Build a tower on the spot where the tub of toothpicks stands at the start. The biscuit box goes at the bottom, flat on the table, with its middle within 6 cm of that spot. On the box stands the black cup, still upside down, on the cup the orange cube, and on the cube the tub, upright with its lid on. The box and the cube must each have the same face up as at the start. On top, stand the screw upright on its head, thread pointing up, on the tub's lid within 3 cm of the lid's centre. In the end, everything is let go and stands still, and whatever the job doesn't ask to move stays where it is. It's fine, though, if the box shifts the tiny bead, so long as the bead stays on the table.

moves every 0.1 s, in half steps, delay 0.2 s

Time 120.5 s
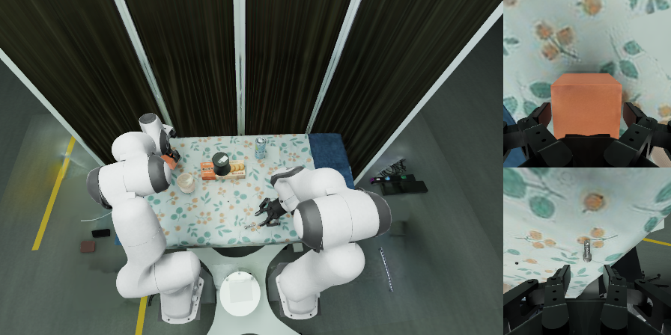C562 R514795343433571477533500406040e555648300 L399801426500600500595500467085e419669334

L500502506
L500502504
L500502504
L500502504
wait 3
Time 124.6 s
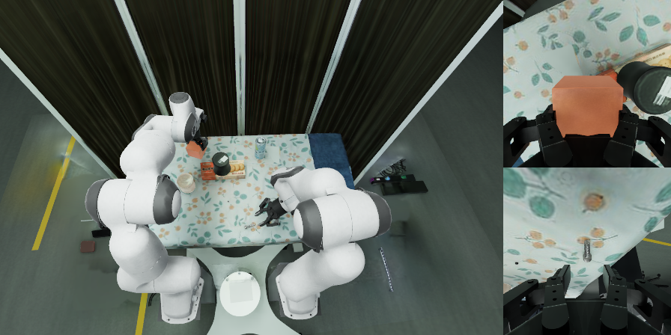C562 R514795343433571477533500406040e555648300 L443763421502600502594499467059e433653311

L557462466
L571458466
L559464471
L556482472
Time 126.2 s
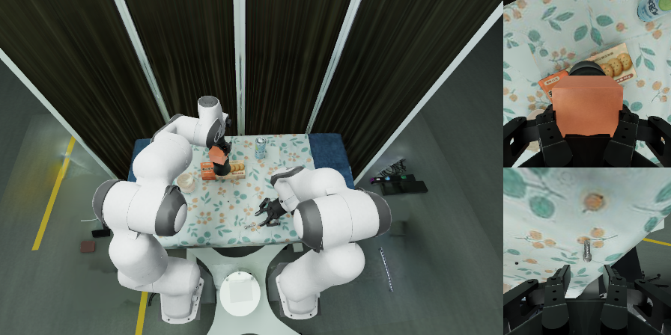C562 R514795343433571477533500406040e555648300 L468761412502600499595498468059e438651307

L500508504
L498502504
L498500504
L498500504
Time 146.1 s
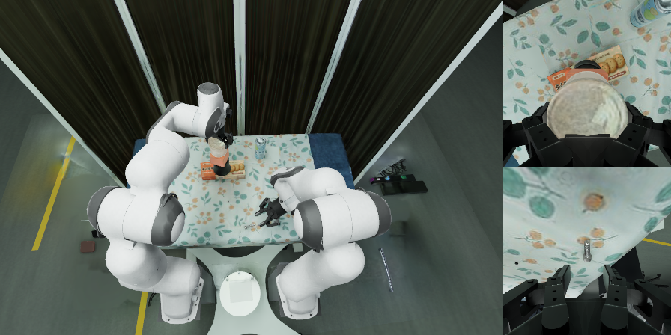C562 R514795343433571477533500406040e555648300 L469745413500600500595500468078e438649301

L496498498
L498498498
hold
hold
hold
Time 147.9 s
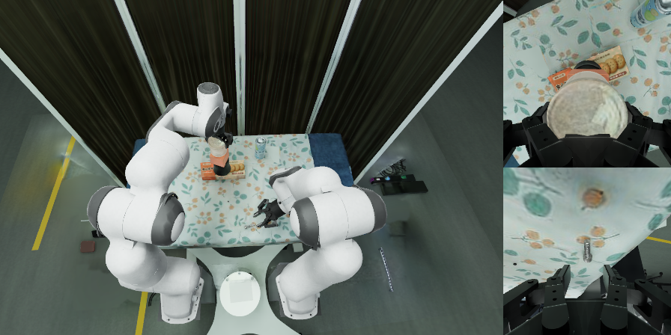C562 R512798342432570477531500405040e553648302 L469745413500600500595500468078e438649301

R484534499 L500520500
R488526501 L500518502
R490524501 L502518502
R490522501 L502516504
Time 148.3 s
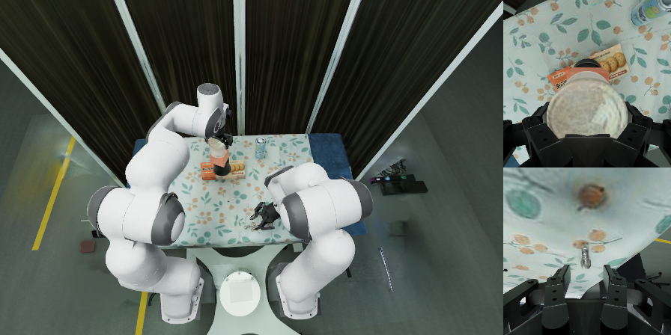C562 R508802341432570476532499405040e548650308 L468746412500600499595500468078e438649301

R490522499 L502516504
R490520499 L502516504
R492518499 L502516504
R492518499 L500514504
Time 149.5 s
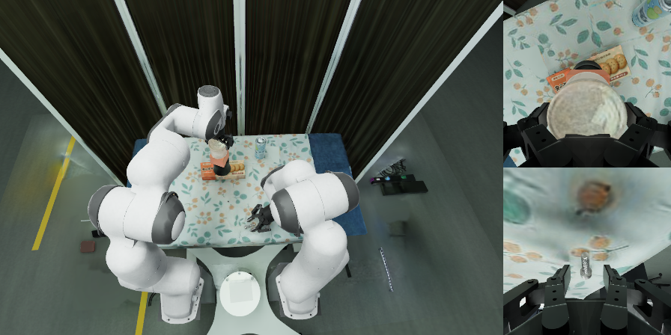C562 R505807340433570476532498405040e543653313 L469748413500600500595500468085e438650302

R500504502
hold
hold
hold
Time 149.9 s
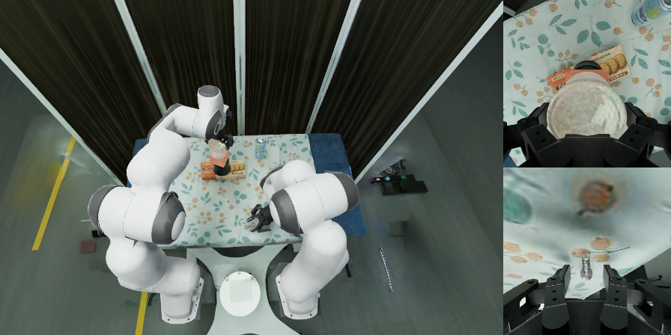C562 R505807340433571476533500406040e542653312 L469748413500600500595500467085e438650302

hold
hold
R502500502498500500460 L500486498
R502500502498500500460 L500474498
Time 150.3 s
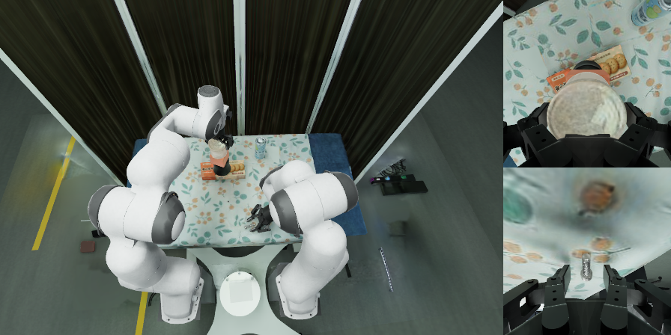C562 R505808340434571477533500406040e542653312 L469748413500600500594500467085e438650302

R502500500498500500463 L500460498
R502500500498500502472 L500450498
R502498500498500502481 L498432496
R500498498500500502490 L498422496
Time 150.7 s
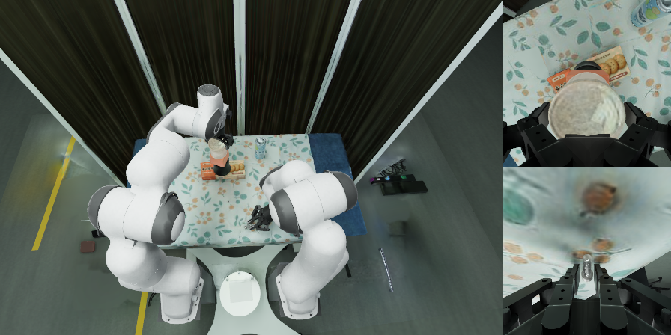C562 R505808340434571477533500406014e542653313 L469746413500600500594500467085e438649301

R500498498500500502490 L478414494
R500498498500500502490 L460412493
L454428492
L437440491
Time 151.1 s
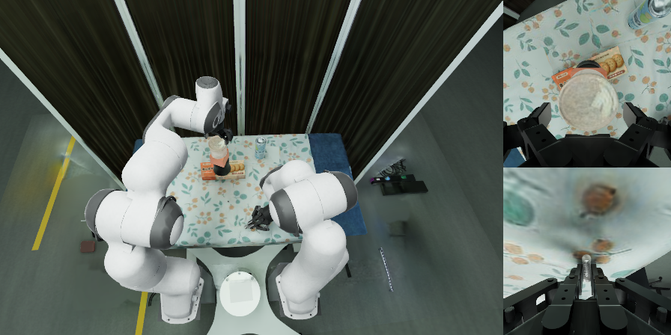C562 R505808340434571477533500406010e542653313 L468736413499600501594501467085e437649299

L425452488
L417458485
L439468487
R498490498 L437468485
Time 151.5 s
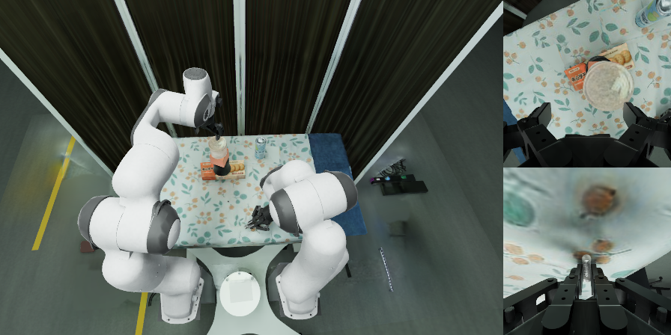C562 R505808340434571477533500406010e542653313 L458728412498600501594502467085e436648295

R498480498 L435468483
R500472498 L423464482
R498472498 L441470483
R496458500500500500490 L437470483
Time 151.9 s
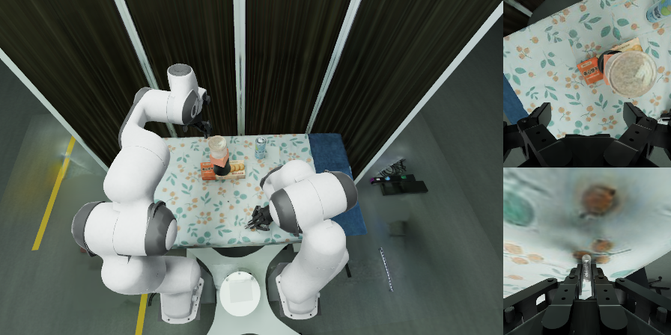C562 R505808340434571477533500406010e542653313 L447724412498600501594502467085e434647293

R496448500502498500490 L435468483
R496438502 L425466482
R496446500 L443472483
R496444506512496499490 L437470485
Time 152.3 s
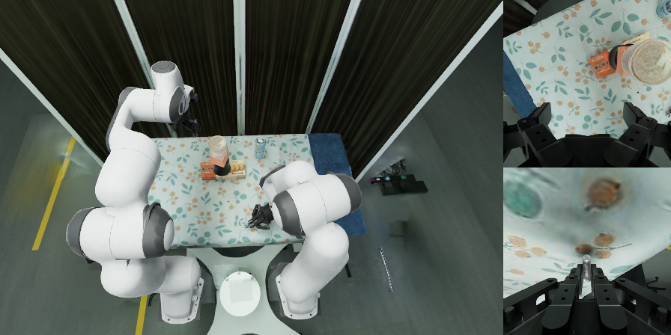C562 R505805341434571475536501407010e544652310 L436721410498600501594502467085e433647290

R495444510518490497490 L433468485
R495442516524484496490 L423464486
R495452512520488496490 L441470487
R493450511522488496490 L437468489
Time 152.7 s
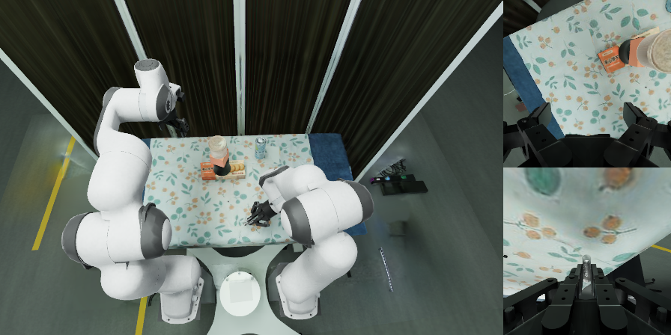C562 R504799342434571475540506409010e549649304 L426718409499600501594502467085e432646289

R491450511525486494490 L433468487
R489448513527482494490 L425466488
R484438523533478495490 L421466488
R482430529539474493490 L423468488
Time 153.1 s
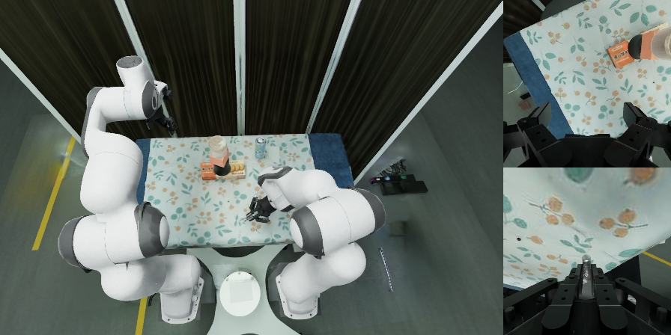C562 R503793345436573477548515413010e553647298 L415714408499600501594501467085e430646288

R479424536543472493490 L450476492
R477420542546470496490 L474484494
R474418546546470498490 L494490498
R474420548548468498490 L500492498
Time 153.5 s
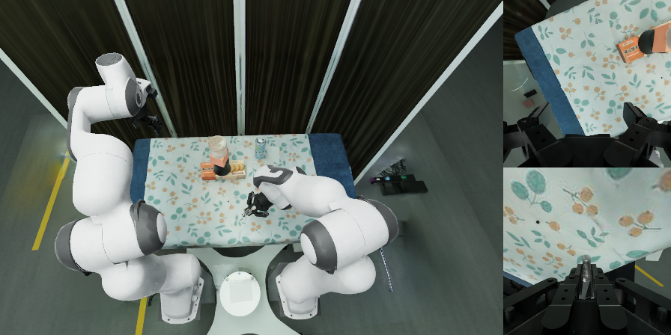C562 R501785350440577480560527425010e558646290 L404711406499600501595501468085e429646288

R476422550548468498490 L502492500
R474424552548468496490 L502492500
R474426552548468496490 L502494502
R472426554548468498490 L500496502
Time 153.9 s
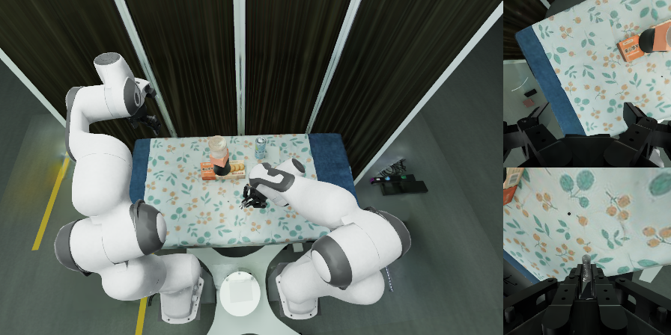C562 R498775356443581486571541443010e563646282 L404711406500600501595501467085e429646288

R472424554548468498490
R471424556548468498490
R471424556548468498490
R469424556548468498490
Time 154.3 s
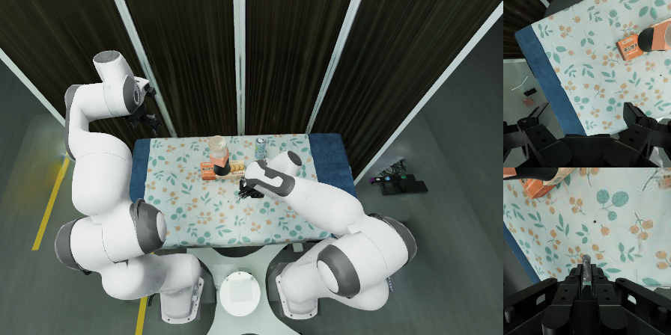C562 R495766363445583494580550466010e565646279 L404710406500600500594500467085e429646289

R469424556548468498490
R467422556548468498490
R467422556548468498490
R467420556548468500490
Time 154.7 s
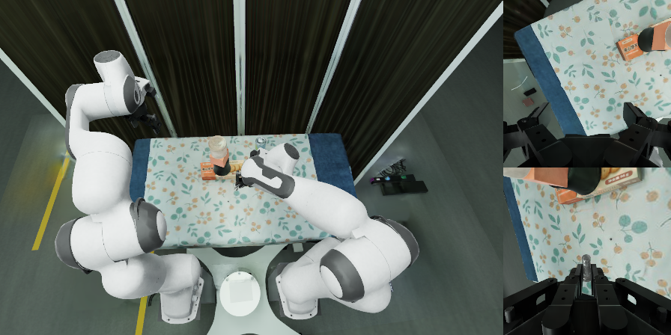C562 R491757371446584501584554492010e566646277 L404710406500600500594500467085e429647289

R468420554548468500490
R468420554548468500490
R467420556546468500490
R469418556546468500490
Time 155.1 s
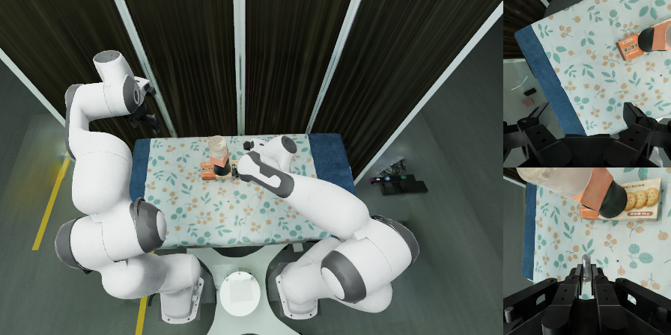C562 R488749378445583508583553515010e567646277 L404710406500600500594500467085e429647289

R469420558546468500490
R469422560548468500490
R469426560548468500490
R467430562546468500490
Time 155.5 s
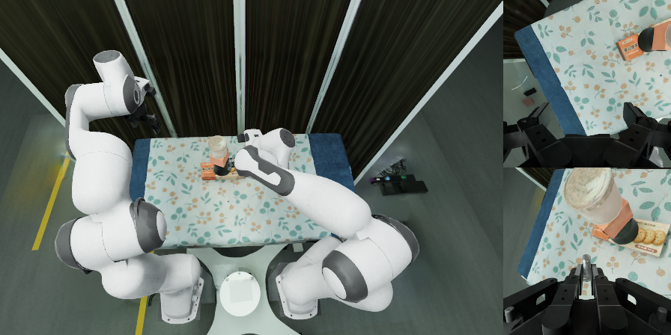C562 R484738386443581516577546543010e567646278 L404710406500600500594500467085e429647289

R467434562546468500490
R465436565546468500490
R463442565546468502490
R461446567544470501490
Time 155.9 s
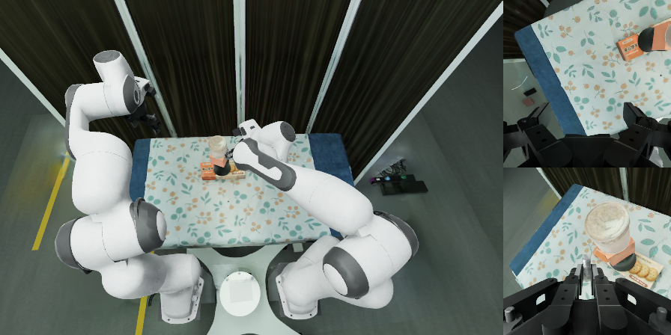C562 R481730393440577522567534566010e567646280 L404710406500600500594500467085e429647289

R458460569544470503490
R458472573544470501490
R461492567542472501490
R465506559538478501490
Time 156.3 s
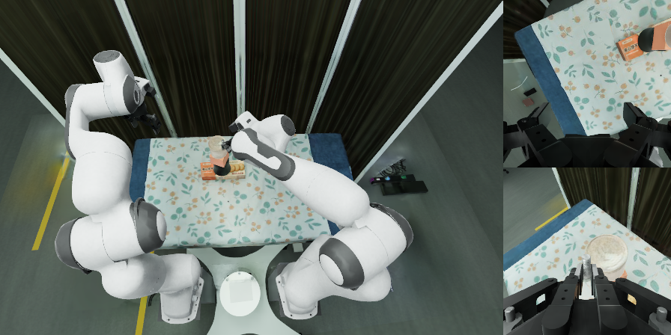C562 R477724401435572526553519583010e565646285 L404710406500600500594500467085e429647289

R468512550532482501490
R475506538524490500490
R480502528516496501490
R484498523510502503490
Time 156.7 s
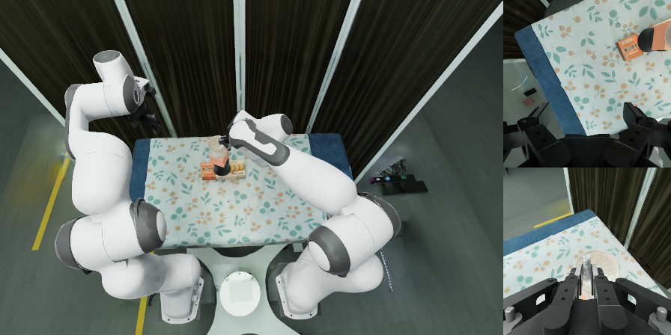C562 R474727407431568527542506591010e561646290 L404710406500600500594500467085e429647289

R486498519508504503490
R489500517506504502490
R489500515506504502490
R487502515504506502490
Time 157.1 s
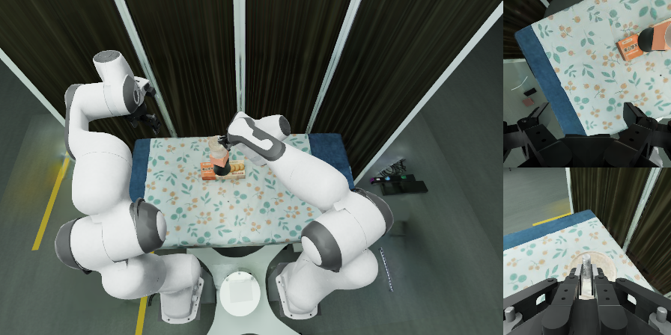C562 R473730409431567528538501592010e557647293 L404710406500600500594500467085e429647289

R487498515504506502490
R487494513504506502490
R489488513506506502490
R491484511506506502490
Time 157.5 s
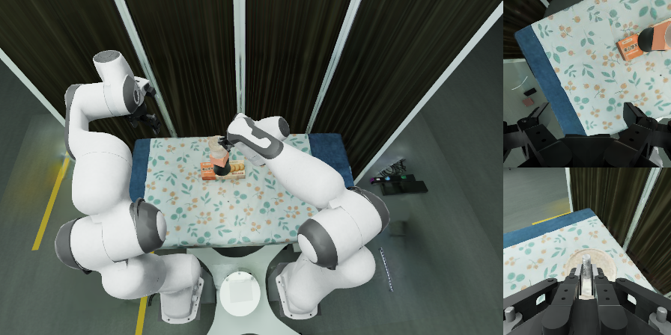C562 R472733410431567528538501592010e555647294 L404710406500600500594500467085e429647289

R491482511506506502490
R491482509504504502490
R491484507
R496490504
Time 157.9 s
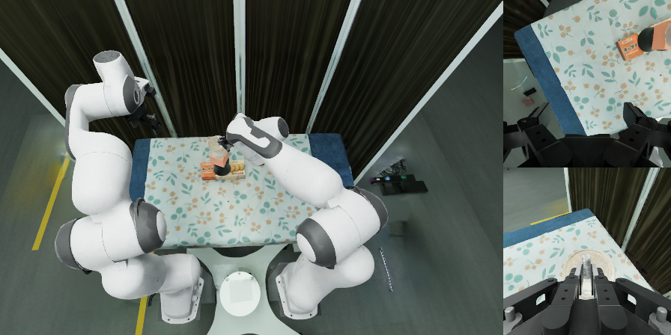C562 R472733411431567529539500592010e555647295 L404710406500600499594500467085e429647289

R498494502
hold
hold
hold
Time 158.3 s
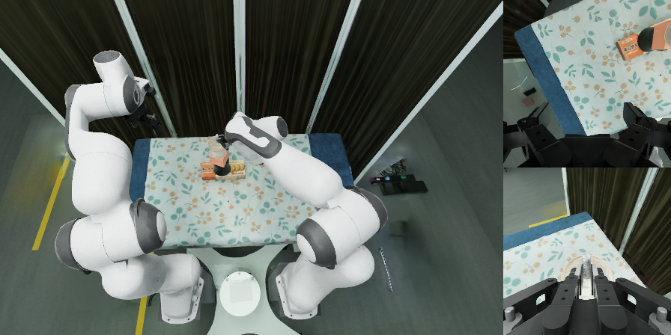C562 R471731411431566530540499592010e555647295 L404710406500600500594500467085e429646289

R500506500
R502512502
R500512502
R500516504
R500516504
R500514504
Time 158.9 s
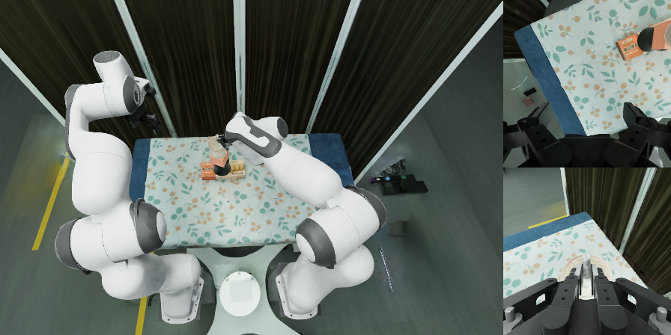C562 R471732412431565530541500591010e554647295 L404710406500600500594500467085e429646289

R500512504
R500510504
R498508502
R498506502
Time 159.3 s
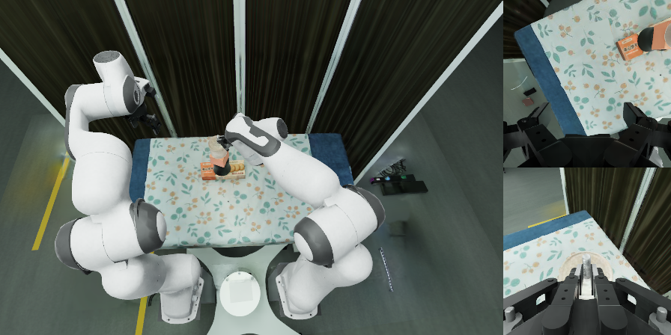C562 R471734412431566530541501591010e553647296 L404710406500600500594500467085e429646289

R498504502
R498504502
R498504502
R498502502
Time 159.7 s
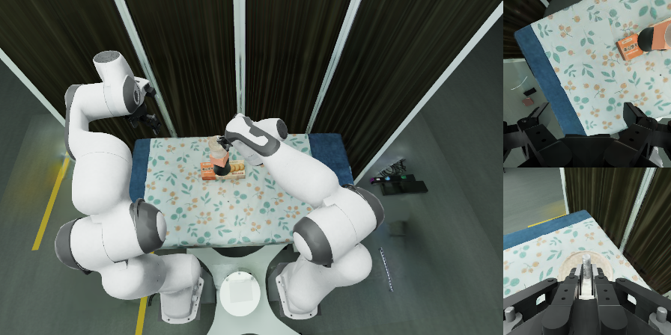C562 R471734412431566530541501591010e553647296 L404710406500600500594500467085e429646289

hold
hold
hold
hold
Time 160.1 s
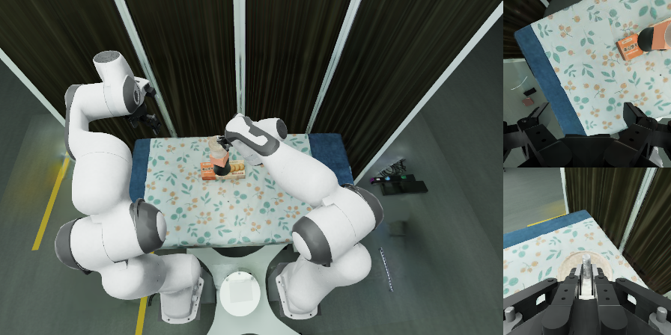C562 R471734412431566531540500592010e553647296 L404710406500600500594500467085e429646289

R500502498500500502530
R500500498500500502530
R500500498500500502529
R500500498500500500520
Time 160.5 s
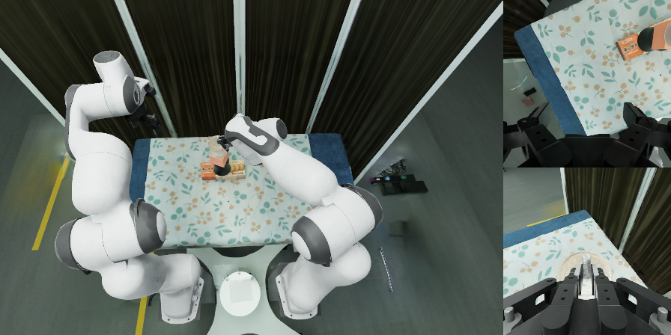C562 R471734412431566531540499592015e552647296 L404710406500600500594500467085e429646289

R500502498500500500512
hold
hold
hold
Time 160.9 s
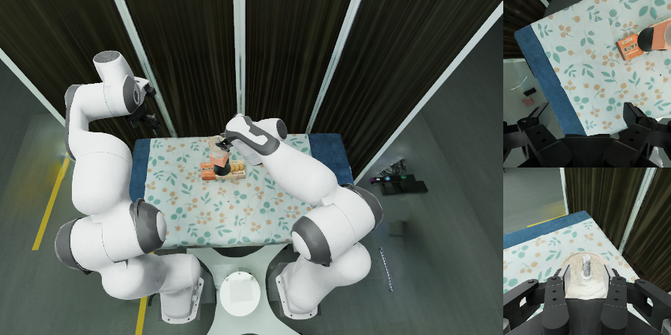C562 R471734412431565531540500591040e552647296 L404710406500600500594500467085e429646289

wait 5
R510488495
R519476491
R527464486
R536452481
R544444475
R548442472
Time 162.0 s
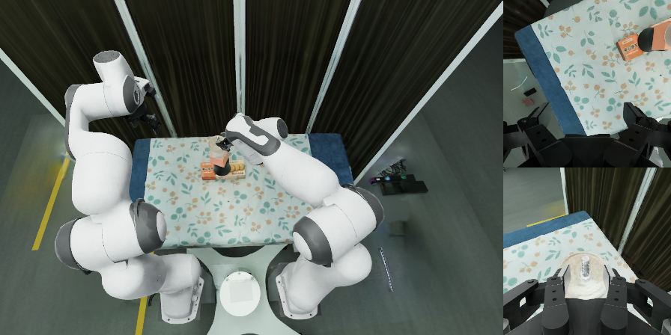C562 R472733413431565531540498592040e554647296 L404710406500600500594500467085e429646289

R557432466
R561424459
R557426458
R551430458
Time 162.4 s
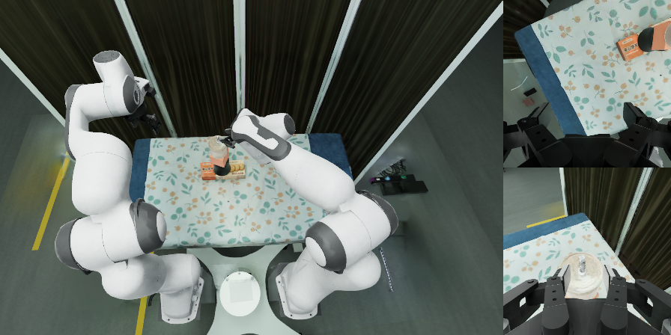C562 R478725412431565532540498592040e561646291 L404710406500600500594500467085e429646289

R535454463
R522474470
R514492477
R509500483
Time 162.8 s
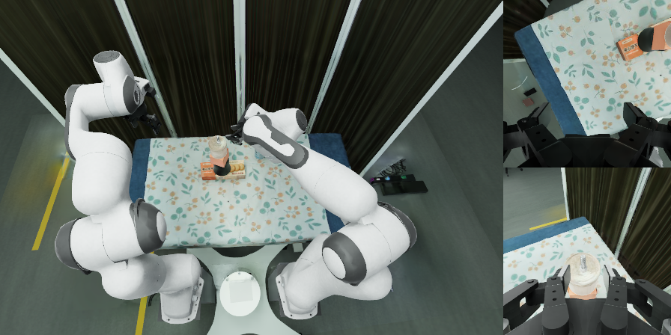C562 R483716409430564531540499592040e568647285 L404710406500600500594500467085e429646289

R509500487
R509498489
R509496489
R507494491
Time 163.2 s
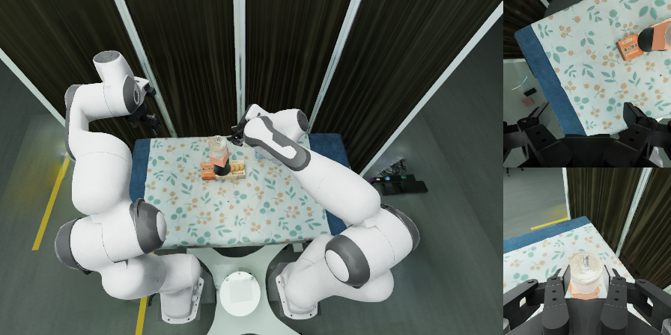C562 R484716407430565531540499592040e570647284 L404710406500600500594500467085e429646289

R504496494
R502498496
hold
hold
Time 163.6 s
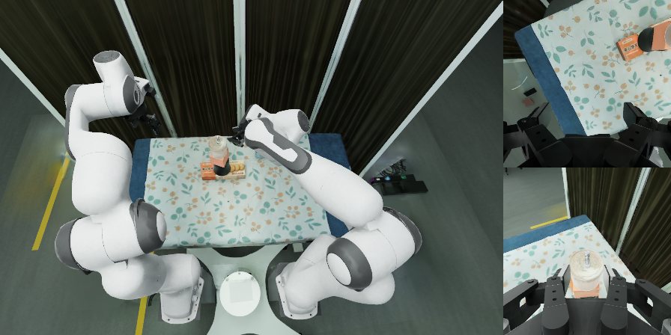C562 R485715406431565531540500591040e570647283 L404710406500600500594500467085e429646289

hold
hold
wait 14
R500498504
R500496504
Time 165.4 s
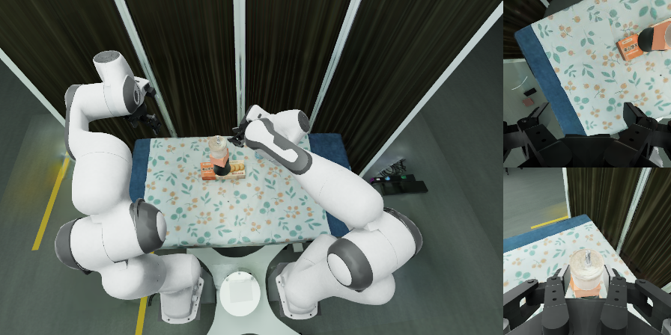C562 R485715406431565531540500592040e571647282 L404710406500600500594500467085e429646289

R500496504
R500498504
R500498502
hold
hold
